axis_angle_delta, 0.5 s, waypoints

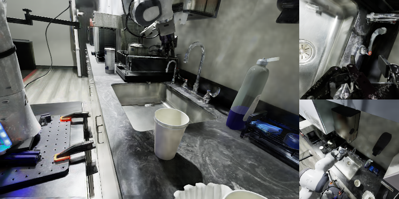R 659 212 202, 48 26 -83, 77 32 55, 45. Camera 196 -485 291, 43 81 -39, 90 -42 11

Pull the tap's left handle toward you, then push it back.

position: 7.1 2.4 -3.0; rotation: 0.31 -0.04 -0.95 12.6; gripper: 4.4
